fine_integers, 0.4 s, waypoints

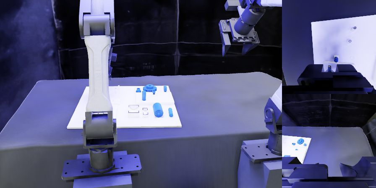R 330 -249 209, 70 0 -71, -1 -100 -1, 74. L 409 262 42, 22 17 -96, -13 -97 -20, 7. Camera -576 231 441, 92 -13 -38, -14 -99 0
33043,-24931,20863,-29039,125,-11865,7400,40915,26233,4241,-29333,2186,-3137,722

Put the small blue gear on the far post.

33040,-24931,20855,-29048,123,-11844,7400,40858,26216,4632,-28746,2423,-3554,0
